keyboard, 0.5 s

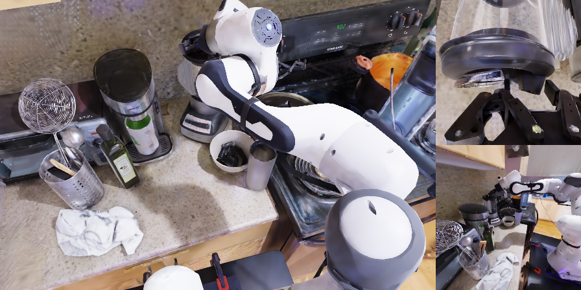R -73 473 720, -48 54 69, -82 0 -57, 57. Camera 832, 0 80 60, 100 0 0

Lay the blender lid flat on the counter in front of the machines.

> x4
